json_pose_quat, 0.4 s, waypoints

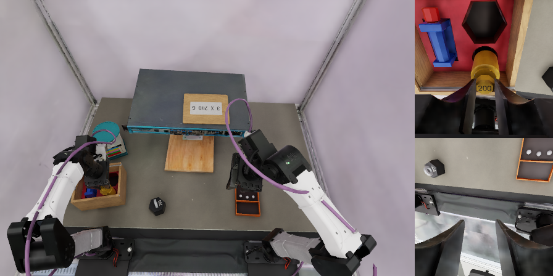R 153 -150 278, 29 30 -91, -3 -95 -32, 46. L 208 337 119, 24 4 -97, 18 -98 0, 27. Camera -140 -46 964, 57 -1 -82, 2 -100 3
{"right": {"position": [0.153, -0.150, 0.278], "rotation": [0.159, -0.976, 0.039, -0.144], "gripper": 0.046}, "left": {"position": [0.208, 0.337, 0.119], "rotation": [0.011, -0.988, -0.088, -0.123], "gripper": 0.027}}

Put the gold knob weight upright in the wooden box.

{"left": {"position": [0.209, 0.339, 0.117], "rotation": [0.018, -0.988, -0.091, -0.124], "gripper": 0.000}}
